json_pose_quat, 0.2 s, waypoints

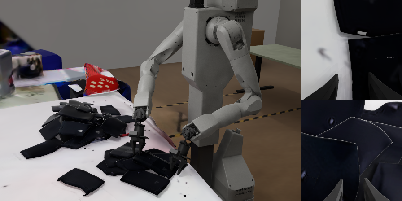R 563 264 60, 29 51 -81, 81 -58 -7, 28. L 416 448 20, 51 29 -81, 56 -83 5, 40. Base. Camera 1032 1757 935, -33 -88 -34, -94 35 0
{"right": {"position": [0.563, 0.264, 0.060], "rotation": [0.170, -0.851, -0.427, -0.256], "gripper": 0.028}, "left": {"position": [0.416, 0.448, 0.020], "rotation": [0.066, -0.908, -0.287, -0.300], "gripper": 0.040}, "base": [0.000, 0.000, 0.000]}

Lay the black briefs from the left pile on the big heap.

{"right": {"position": [0.562, 0.263, 0.053], "rotation": [0.168, -0.851, -0.426, -0.255]}, "left": {"position": [0.418, 0.450, 0.015], "rotation": [0.065, -0.909, -0.282, -0.299], "gripper": 0.039}}
